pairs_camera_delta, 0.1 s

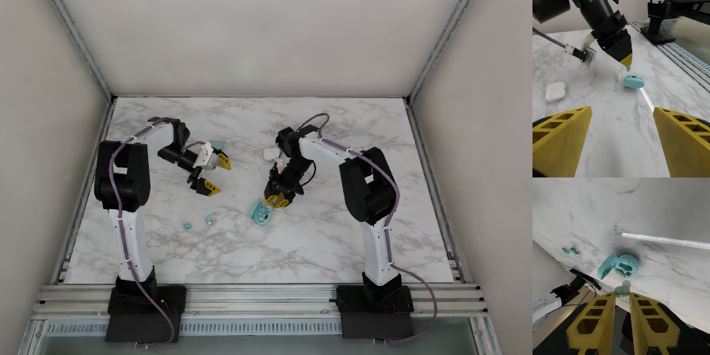R 17 78 983, -48 75 45, 87 35 35, 19. L -126 5 976, 85 47 25, -31 82 -48, 76. Camera 956, 1 -50 -86

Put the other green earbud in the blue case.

R: position x=-4 y=+7 z=+13 rotation rx=+0.6 ry=+0.2 rz=-0.1 grip=-4 | L: position x=+0 y=+0 z=+0 rotation rx=-0.1 ry=+0.0 rz=+0.0 grip=+1
